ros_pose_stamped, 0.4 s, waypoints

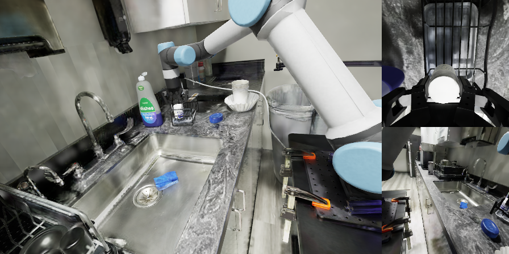R 702 -264 238, -1 1 -100, -99 -16 1, 44. Camera 284 524 574, 37 -81 -46, -93 -35 -15
pose: {position: {x: 0.7022, y: -0.2643, z: 0.2385}, orientation: {x: 0.763, y: -0.646, z: -0.005, w: 0.000}}
gripper: {position: 0.0443}

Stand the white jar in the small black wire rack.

pose: {position: {x: 0.7027, y: -0.2647, z: 0.2398}, orientation: {x: 0.763, y: -0.646, z: -0.001, w: -0.001}}
gripper: {position: 0.0702}
